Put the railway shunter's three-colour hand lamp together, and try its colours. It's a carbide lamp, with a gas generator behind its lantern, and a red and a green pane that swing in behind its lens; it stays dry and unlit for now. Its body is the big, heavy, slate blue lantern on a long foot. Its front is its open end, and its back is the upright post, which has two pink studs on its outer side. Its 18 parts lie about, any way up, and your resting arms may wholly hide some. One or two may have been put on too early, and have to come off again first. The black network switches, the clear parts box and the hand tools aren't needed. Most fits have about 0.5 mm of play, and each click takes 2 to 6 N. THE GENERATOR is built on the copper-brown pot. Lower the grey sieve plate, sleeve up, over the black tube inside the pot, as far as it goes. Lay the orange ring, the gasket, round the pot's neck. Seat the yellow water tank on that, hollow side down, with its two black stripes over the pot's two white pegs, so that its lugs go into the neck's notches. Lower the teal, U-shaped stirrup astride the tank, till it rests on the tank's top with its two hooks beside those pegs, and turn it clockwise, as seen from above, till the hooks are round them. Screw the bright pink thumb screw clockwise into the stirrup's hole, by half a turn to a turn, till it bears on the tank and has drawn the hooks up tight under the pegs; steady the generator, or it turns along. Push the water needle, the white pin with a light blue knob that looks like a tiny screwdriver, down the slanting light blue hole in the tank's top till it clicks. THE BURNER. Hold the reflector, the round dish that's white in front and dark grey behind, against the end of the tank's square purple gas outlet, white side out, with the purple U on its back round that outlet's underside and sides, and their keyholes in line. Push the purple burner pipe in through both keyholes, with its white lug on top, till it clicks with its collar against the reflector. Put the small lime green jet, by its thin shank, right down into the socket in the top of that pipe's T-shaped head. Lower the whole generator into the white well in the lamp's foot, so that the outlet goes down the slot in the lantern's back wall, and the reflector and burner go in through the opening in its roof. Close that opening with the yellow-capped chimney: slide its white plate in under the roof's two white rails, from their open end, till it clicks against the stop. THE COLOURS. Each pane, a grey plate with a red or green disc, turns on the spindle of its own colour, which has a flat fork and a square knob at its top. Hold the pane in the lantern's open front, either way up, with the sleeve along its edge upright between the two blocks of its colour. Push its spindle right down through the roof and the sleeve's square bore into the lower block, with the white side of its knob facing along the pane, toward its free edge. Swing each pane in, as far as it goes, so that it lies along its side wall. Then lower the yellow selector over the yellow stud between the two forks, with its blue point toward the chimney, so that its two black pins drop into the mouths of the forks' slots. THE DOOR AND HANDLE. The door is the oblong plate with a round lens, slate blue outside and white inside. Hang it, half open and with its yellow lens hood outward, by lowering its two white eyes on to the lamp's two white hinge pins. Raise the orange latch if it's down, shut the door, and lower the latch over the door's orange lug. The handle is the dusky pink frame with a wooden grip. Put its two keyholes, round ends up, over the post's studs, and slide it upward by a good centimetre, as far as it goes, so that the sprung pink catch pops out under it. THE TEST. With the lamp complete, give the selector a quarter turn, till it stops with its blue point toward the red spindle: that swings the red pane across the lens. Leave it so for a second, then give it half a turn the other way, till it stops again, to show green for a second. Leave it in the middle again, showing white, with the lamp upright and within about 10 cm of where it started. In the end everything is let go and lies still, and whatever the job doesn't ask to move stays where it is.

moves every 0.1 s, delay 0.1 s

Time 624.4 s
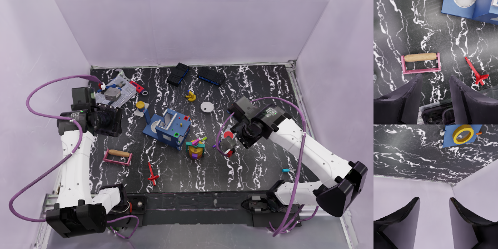C560 R566690357508591542439471574039 L431688354519581556596495474035

R536528484492510504500 L493518506509501502500
R534530482492510505500 L495513509507502502500
R532532481493510505500 L496507510507502502500
R530534480493510505500 L498500512507503501500
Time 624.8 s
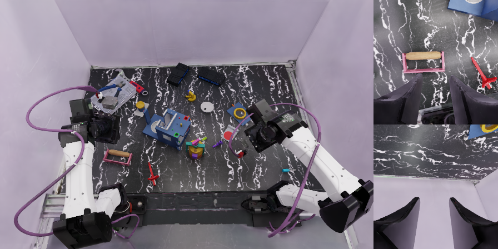C560 R579695351510592538452471583039 L429694352518579559597496476035

R527535479494510506500 L498500511506503501500
R524536480495511507500 L499501509505502501500
R522538480496510507500 L499502508504502501500
R518540480497510507500 L499502507504502501500
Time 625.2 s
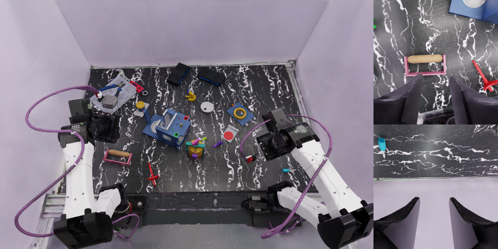C560 R589701343512593534464472589039 L428693354518578560597497475035

R516542481497510507500 L499500505503502501500
R514543481497510507500 L499499503
R511543483497510507500
R507542486497508507500
